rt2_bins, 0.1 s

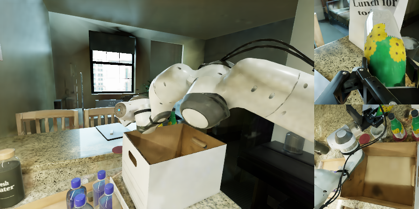R 892 69 279, 68 -67 -31, -70 -71 1, 59. Camera -7 479 549, 86 -48 -19, -48 -87 4

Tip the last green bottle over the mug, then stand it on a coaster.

0 128 128 128 128 128 128 200
